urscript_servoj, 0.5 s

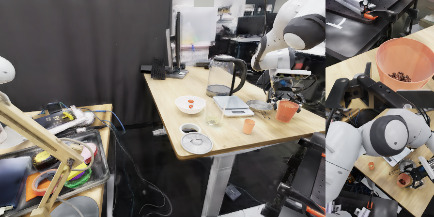R joints -16 74 -48 -78 42 64 -17, 301 -300 52, -46 77 -43, 86 51 -1, 88. Camera 216 540 411, 65 -59 -48, -67 -74 -1
servoj([-0.2731, 1.2988, -0.8387, -1.3655, 0.7292, 1.1137, -0.3011])
rq_move(1)

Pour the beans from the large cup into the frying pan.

servoj([-0.2704, 1.2984, -0.8383, -1.3694, 0.7298, 1.1164, -0.3026])
rq_move(116)
